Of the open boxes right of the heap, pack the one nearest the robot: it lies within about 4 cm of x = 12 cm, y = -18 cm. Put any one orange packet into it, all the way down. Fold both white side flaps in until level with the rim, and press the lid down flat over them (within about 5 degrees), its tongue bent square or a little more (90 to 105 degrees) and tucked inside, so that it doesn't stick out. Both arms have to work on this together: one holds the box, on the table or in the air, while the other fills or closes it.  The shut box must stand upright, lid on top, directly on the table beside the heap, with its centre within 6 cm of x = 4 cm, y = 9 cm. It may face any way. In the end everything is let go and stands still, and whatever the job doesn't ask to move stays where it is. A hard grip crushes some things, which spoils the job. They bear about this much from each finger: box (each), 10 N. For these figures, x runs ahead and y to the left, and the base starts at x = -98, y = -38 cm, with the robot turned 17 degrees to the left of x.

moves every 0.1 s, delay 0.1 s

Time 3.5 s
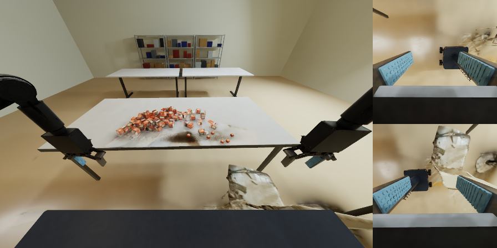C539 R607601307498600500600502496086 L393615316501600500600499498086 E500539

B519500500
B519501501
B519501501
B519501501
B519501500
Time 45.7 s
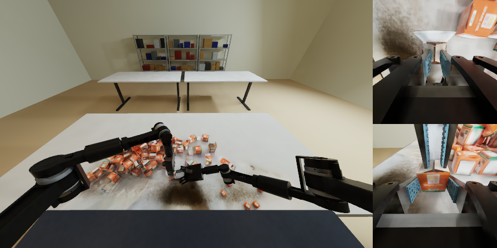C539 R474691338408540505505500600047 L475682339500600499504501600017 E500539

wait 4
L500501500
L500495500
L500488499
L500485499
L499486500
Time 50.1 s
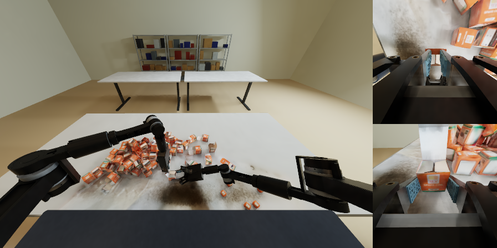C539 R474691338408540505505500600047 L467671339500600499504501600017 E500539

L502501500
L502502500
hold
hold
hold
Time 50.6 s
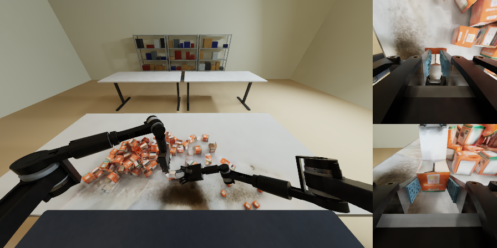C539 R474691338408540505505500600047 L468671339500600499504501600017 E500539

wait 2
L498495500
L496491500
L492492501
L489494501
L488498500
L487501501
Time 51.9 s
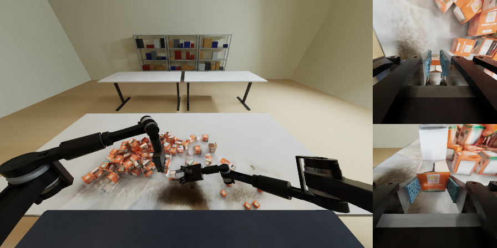C539 R474691338408540505505500600047 L461672339500600499504501600017 E500539

L503502500
L506499500
L507498500
L506498500
L504499499
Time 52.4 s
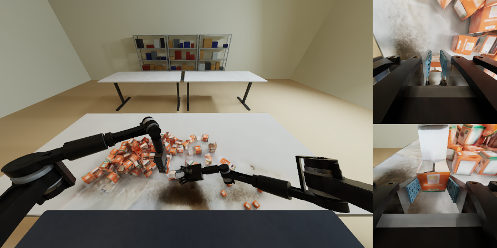C539 R474691338408540505505500600047 L463673339500600499504501600017 E500539

L504499499
L505499500
L504500500
L504500500
L504500500
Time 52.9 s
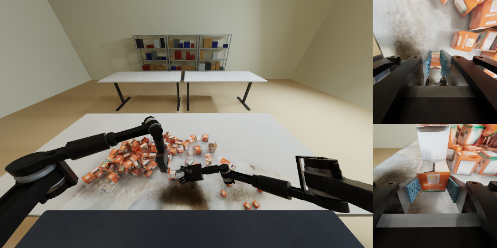C539 R474691338408540505505500600047 L465673339500600500504500600017 E500539

L504500500
L503500500
L503500500
L503500499
L502500499
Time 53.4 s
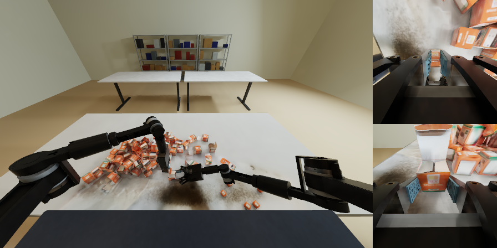C539 R474691338408540505505500600047 L467673339500600500504500600017 E500539

L502500500
L502501500
L502501500
L502500500
L502500500
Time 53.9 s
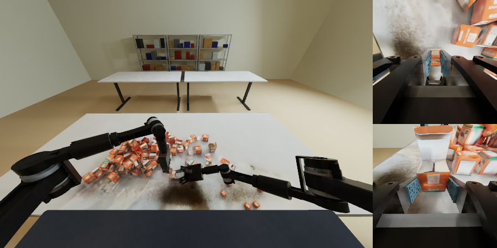C539 R474691338408540505505500600047 L468673339500600499504501600017 E500539

L502501500
L502501500
L502501500
L502501500
L502501500
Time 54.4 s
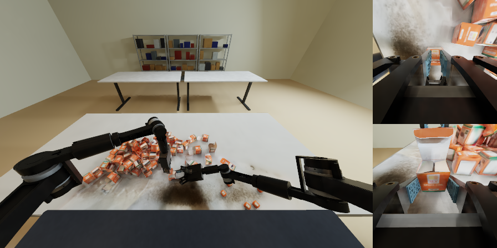C539 R474691338408540505505500600047 L469674339500600499504501600017 E500539

hold
hold
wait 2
L503501500
L506503499
L506504499
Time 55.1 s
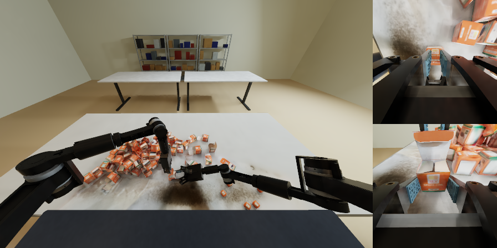C539 R474691338408540505505500600047 L470674339500600499504501600017 E500539

L505505500
L505505500
L505505500
L503503500
L502503499
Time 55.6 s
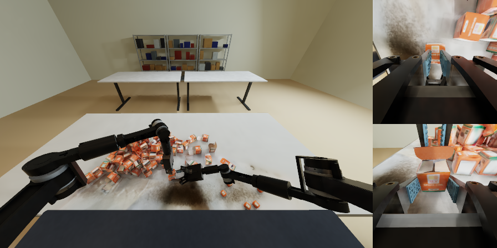C539 R474691338408540505505500600047 L473677339500600499504501600017 E500539

L503504500
L503503500
L502503500
L501503500
L501503500
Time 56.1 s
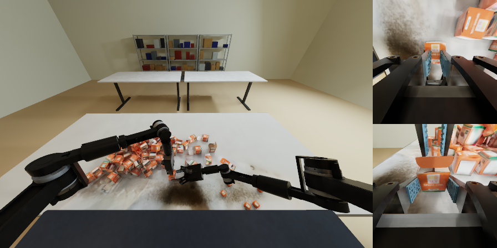C539 R474691338408540505505500600047 L474678339500600499504501600017 E500539

L502503499
L501503499
L501502500
L501501500
L501502500
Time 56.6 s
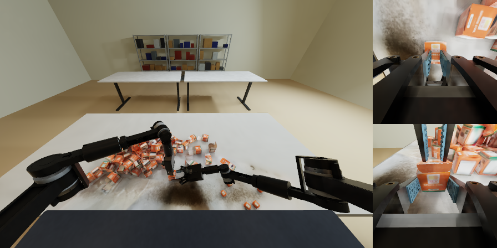C539 R474691338408540505505500600047 L474680338500600499504501600017 E500539

L500502500
L500502500
hold
L501501500
L501502500
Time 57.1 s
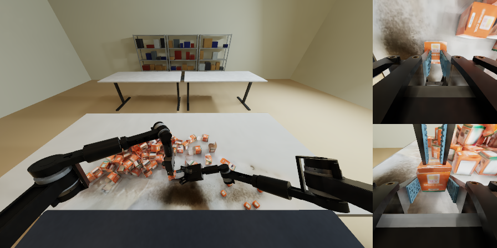C539 R474691338408540505505500600047 L474681338500600499504501600017 E500539

L501502500
L500502500
L500502500
L500502500
hold
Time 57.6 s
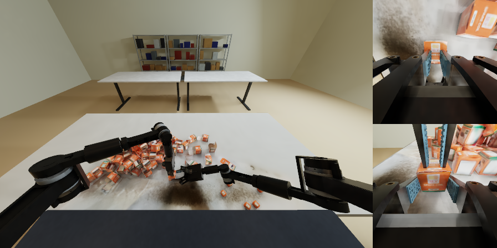C539 R474691338408540505505500600047 L474682338500600499504501600017 E500539

hold
hold
hold
R501500500500500500519 L500497500
R501500500500500500519 L500493500
R500500500500500500515 L500485500
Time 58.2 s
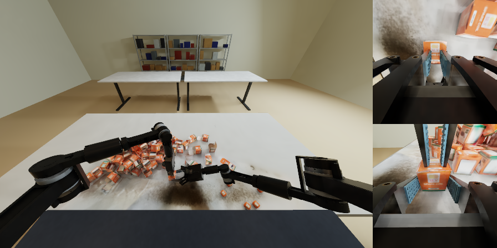C539 R475691338409540505505500600057 L475682339500600499504501600017 E500539

L500479500
R503498500 L500474500
R506497500 L500470500
R513493500 L499469501
R519489499 L499470501
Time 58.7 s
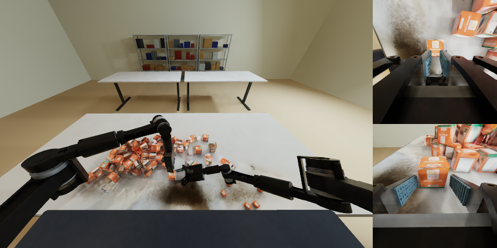C539 R477691338409541505505500600065 L475669338500600499504501600017 E500539

R524485500 L500473500
R525482500 L500477500
R522478501 L500485500
R519476501 L500492500
R514476501 L500497500
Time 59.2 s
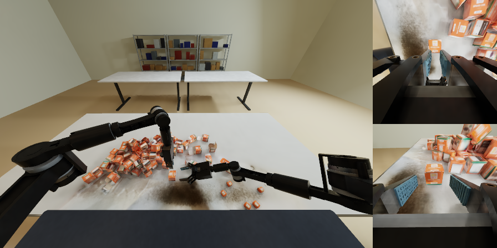C539 R488682337409540505505500600065 L475658339500600500504500600017 E500539

R509478501
R504486500
R502493500
R500497500
hold
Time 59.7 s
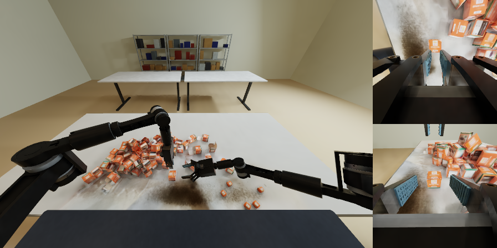C539 R491674337409541505505500600065 L475657339500600500504500600017 E500539

hold
hold
hold
hold
hold
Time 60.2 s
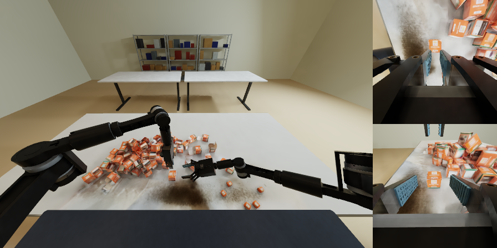C539 R491674337409541505505500600065 L475657339500600500504500600017 E500539

hold
hold
hold
hold
hold
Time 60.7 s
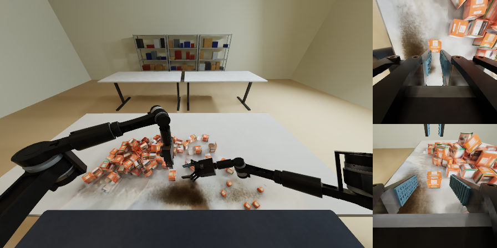C539 R491674337409541505505500600065 L475657339500600500504500600017 E500539

hold
hold
hold
hold
hold
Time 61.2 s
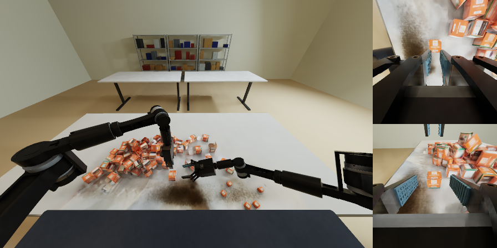C539 R491674337409541505505500600065 L475657339500600500504500600017 E500539

done
